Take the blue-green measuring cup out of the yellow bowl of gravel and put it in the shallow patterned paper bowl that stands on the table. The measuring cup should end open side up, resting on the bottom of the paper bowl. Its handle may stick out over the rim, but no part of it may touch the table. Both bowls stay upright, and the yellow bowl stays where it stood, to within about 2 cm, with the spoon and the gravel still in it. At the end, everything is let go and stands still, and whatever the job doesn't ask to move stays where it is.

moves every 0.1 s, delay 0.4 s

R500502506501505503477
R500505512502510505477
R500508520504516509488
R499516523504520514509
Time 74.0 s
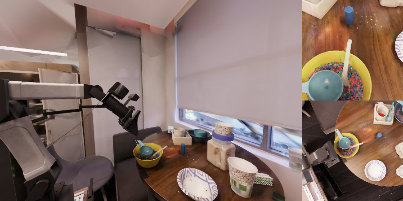C504 R480549367567567533545500410073

R497521522504524517500
R496523520503526518500
R494523519503527518500
R493522518503528517500
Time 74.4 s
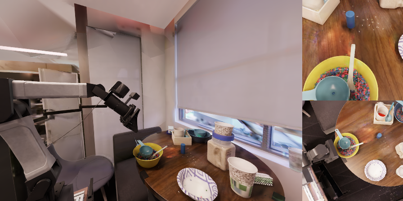C504 R481548373567567531537506407051

R493523518503528517500
R492523517503528517500
R492524518503528518500
R492524518502528518500
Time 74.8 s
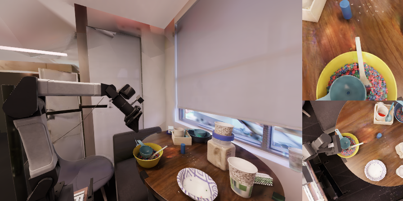C504 R481552382562575520514515402051

R491525518502527518500
R490526518502527518500
R489527517502527518500
R489527517502526518500
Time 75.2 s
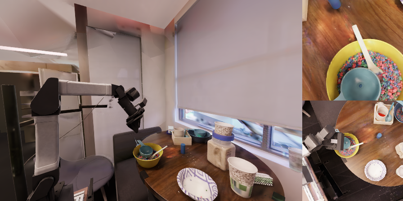C504 R481556390555583511487521403051

R488527518502526518500
R487528519502525519500
R487529519502525519500
R487529518502524519500
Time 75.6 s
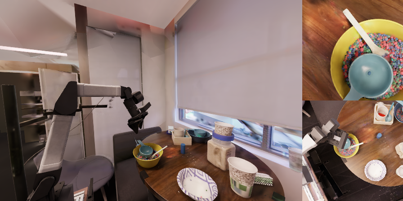C504 R481561398545589503461522411051

R487525511501519515500
R488523509501517514500
R488521507501515512500
R491521509501513512500
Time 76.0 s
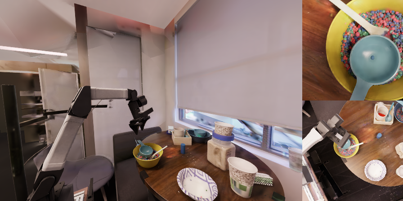C504 R481566405532595499439520423051

R491522508500512511500
R492522506499510510500
R493521503499509510500
R493520502499509509500
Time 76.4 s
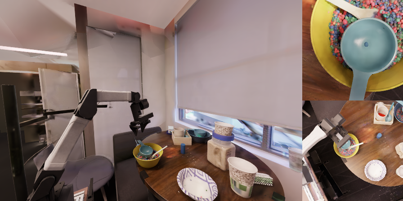C504 R479570408523597498426516434051

R494520501499509509500
R495518500499507508500
R495517499498505507500
R494516498498503506500
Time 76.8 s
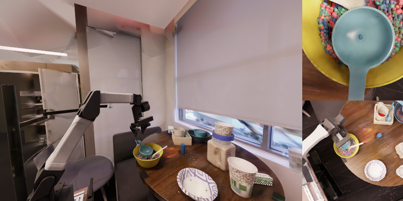C504 R479573410518598498420513441051

R495515497497502506500
R495515497497502505500
R495514496497502505500
R495513496497501505500
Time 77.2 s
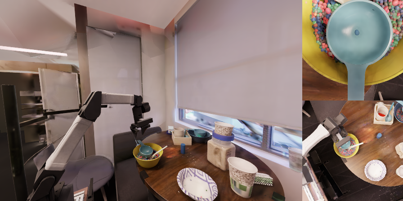C504 R479574411515599499417512445051

R495510496497501504500
R497507496498500503500
R498503497
hold
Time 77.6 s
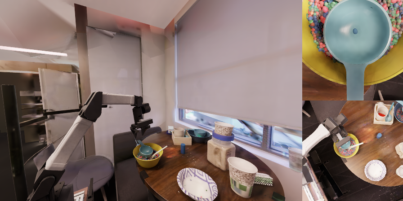C504 R478576411513599498416510446051

hold
hold
hold
R504511500498500501500
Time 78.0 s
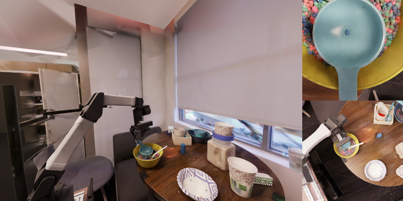C504 R477578410510599496416506446051

R508523500497501502500
R509532500496501503500
R509535501497501502500
R508524502
R506514503
R507505505502499497500
R507501505503499497500
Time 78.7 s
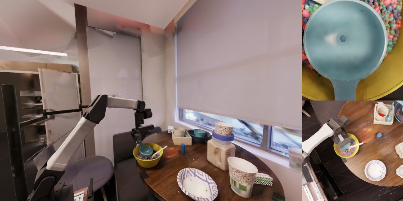C504 R478587409505599491415500447051

R506499505502500497500
R505499504
R504499503501499498460
R504499504502499498460
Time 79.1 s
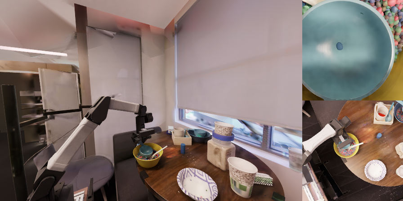C504 R478591409505599491415499447051

R504499503502499498464
R502499502501500499483
R501499501500500499483
R500499500500500500483
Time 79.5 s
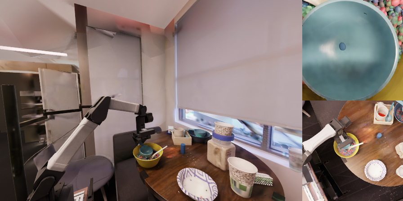C504 R479591409506599492415500447018

R500492501
R499485502
R499469504503500497490
R498456505505500495490
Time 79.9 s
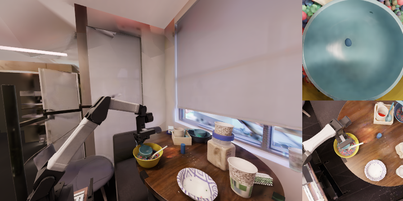C504 R480591410506599492415501447018

R496452503506500494490
R496444502507500493490
R497451502507500493490
R497463502505500495490
R496478501503500498490
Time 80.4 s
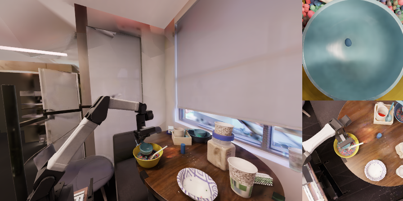C504 R480586410508599494415503447018

R496485501
R496486501
R497486501
R498488501
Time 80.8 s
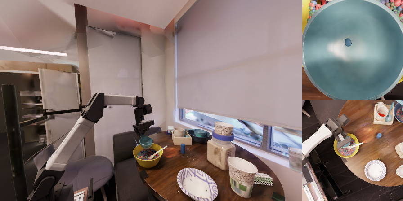C504 R481577411513599498415510448018

R498490501
R498492501
R499493501
R499496502
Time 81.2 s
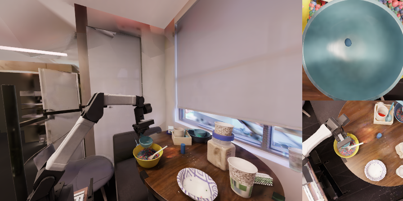C504 R480575410513599498415510448018

hold
R499502501
R500502500
R501502500
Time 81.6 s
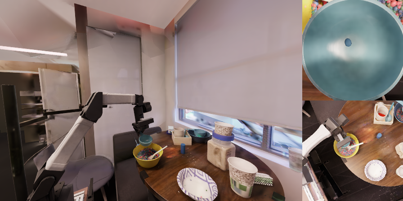C504 R480573410514599499415511448018

R501502500
R501502500
R501502500
R501502500
hold
R501502500
R508502489499497499490
R515503479498493499490
R522504469498489498490
R528505460497487498490
R528504460497485498490
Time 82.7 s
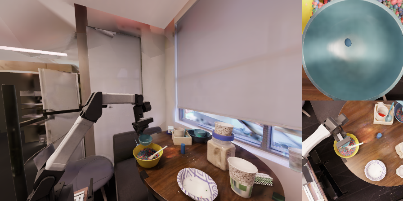C504 R480573411514599500416512447018

R526502462497483498490
R525502464497482498490
R525502466498482498490
R528504466498483497490
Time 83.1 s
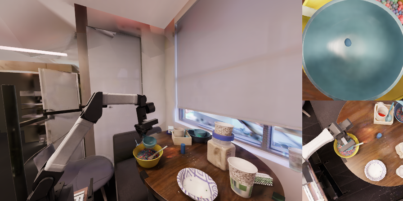C504 R488574401514599499420511441018

R529507465497483498490
R528510466497483499490
R529512466497483500490
R527515464496483501490
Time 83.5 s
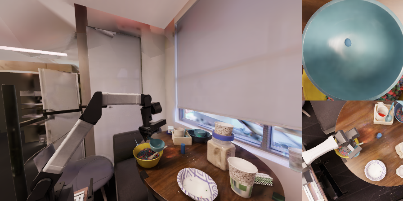C504 R495572389517599499429512430018

R526515465496483501490
R524516463496483501490
R523517463496483502490
R522518464496484502490
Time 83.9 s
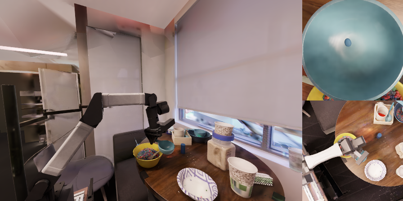C504 R503572380520598500438513423018

R523523464496484503490
R521527464495484503490
R519529466496485504490
R515538470496487504490
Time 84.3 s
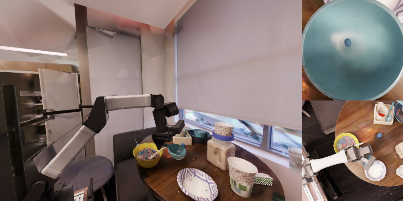C504 R514573368523597501450513414018

R512542476497489503490
R510544481498490503490
R509535488499493502490
R510530493500495500490
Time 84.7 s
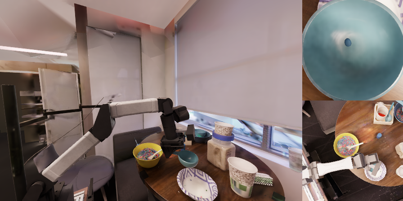C504 R521579358524597501461511409018

R507531495500497500490
R504534496
R504529496
R507522496
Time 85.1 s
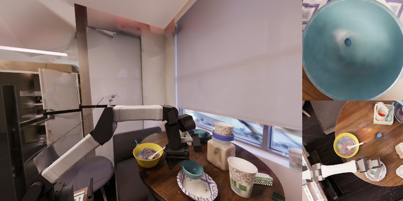C504 R523586354522597501466509406018

R506519496
R504519495
R502519495
R503518495
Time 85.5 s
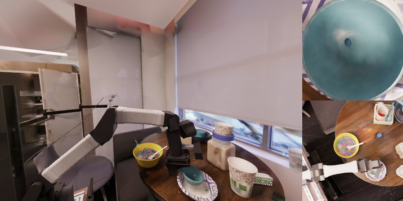C504 R523593354521598501467508406018

R502519495
R501517495
R500516494
R499515494
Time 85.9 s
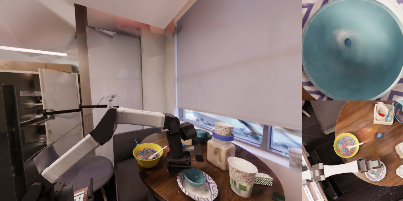C504 R524596354522598501468509406018

R499514494
R499514494
R499514494
R498512495
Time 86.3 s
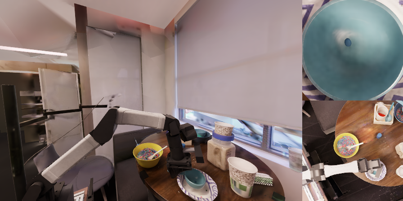C504 R525596354523597502468509406018

R498511497
R498509499
R499506501
R499503501
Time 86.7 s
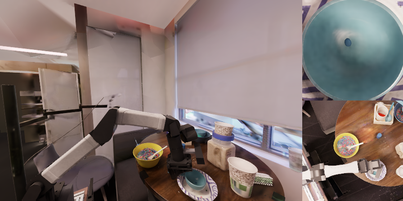C504 R525597353523597502468509406018

R500503501
R499503501
R499503501
R500503501
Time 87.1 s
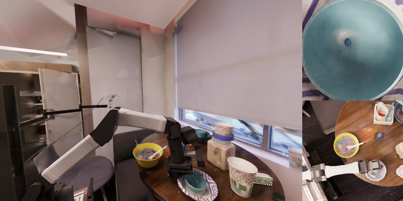C504 R525599352522598501468508406018

R500503501
R500502500
R500502500
R500502500
R500502500
R500502500500500501528
R500502500500500501528
R500502500500500500527
R500495500499500499506
R499495498
R499495498
R500495497
R496485497
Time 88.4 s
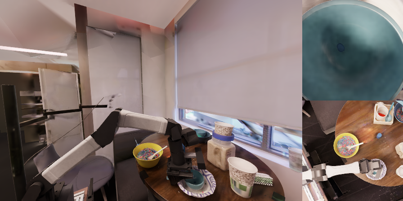C504 R525601353520598503468509406046

R493476497
R482458495
R472441493
R465430493
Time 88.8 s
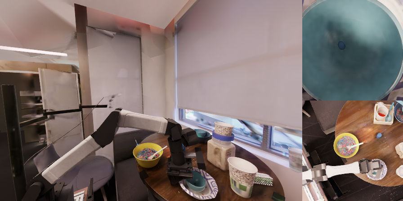C504 R525601353520598503468509406046

R464424494501500495500
R475441496501500495500
R485462498501500496500
R493480499
R493488500
